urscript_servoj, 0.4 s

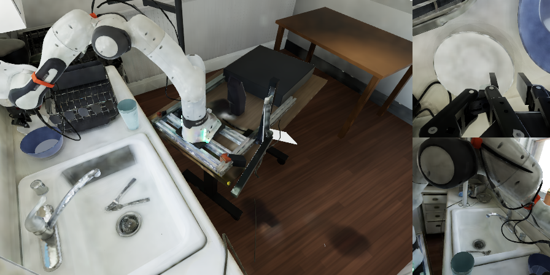R joints -48 41 6 -84 -20 135 13, 543 -548 93, 3 -27 -96, 68 71 -18, 30. Camera 596 597 864, -51 -44 -74, -66 75 0
servoj([-0.8302, 0.7158, 0.1034, -1.4632, -0.3532, 2.3624, 0.2268])
rq_move(167)

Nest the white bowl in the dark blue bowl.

servoj([-0.8481, 0.7683, 0.1204, -1.4350, -0.2872, 2.4481, 0.2870])
